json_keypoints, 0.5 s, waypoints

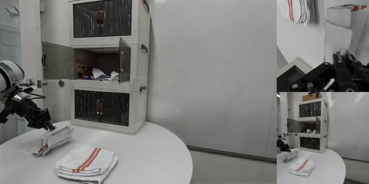R 567 101 97, 26 -65 -71, 9 75 -65, 10. Camera 39 -379 351, 98 15 -11, 16 -99 4
{"arm": {"points": [535.7, 178.4, 182.6, 566.0, 89.4, 106.5, 568.5, 111.7, 87.2]}}

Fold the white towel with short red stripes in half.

{"arm": {"points": [536.5, 196.6, 158.2, 568.1, 113.8, 76.7, 569.7, 129.2, 64.1]}}
